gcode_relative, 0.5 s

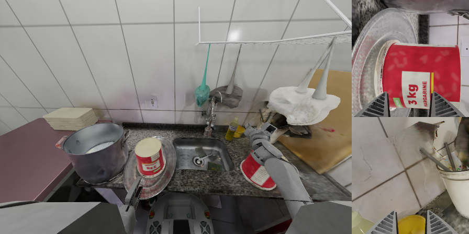R 435 -501 335, 85 -46 -26, -53 -76 -38, 37. L 108 203 249, 95 -4 -30, 30 -2 95, 55. Base. Camera -111 26 774, 84 0 -54, 0 -100 -1

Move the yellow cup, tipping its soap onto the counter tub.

T1 G91 G1 X41.1 Y-18.9 Z-37.5 A-1.3 B7.5 C1.7 S39.0
T2 G91 G1 X0.0 Y0.0 Z0.0 A0.0 B0.0 C0.0 S56.1
